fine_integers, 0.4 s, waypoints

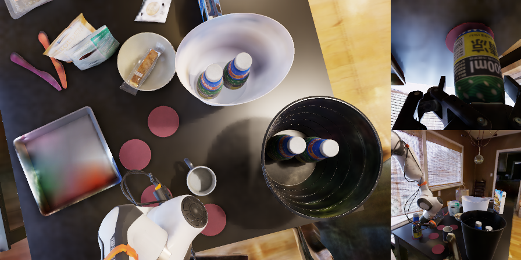R 305 140 81, -32 55 -77, -87 -50 0, 84. Camera 519 -25 1153, 8 -3 -100, -2 -100 3
30534,14025,8110,-23112,13425,8349,8447

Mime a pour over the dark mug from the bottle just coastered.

30563,13809,7993,-23075,13438,8339,8460
